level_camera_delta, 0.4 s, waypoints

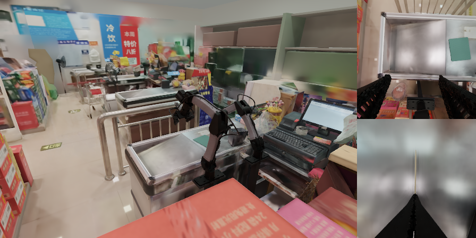R 461 806 1624, 32 92 22, 54 2 -84, 1. L 18 505 1194, -24 89 40, 86 0 51, 94. Camera 836, 0 37 93, 100 0 0

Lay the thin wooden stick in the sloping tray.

R483470494498493500499
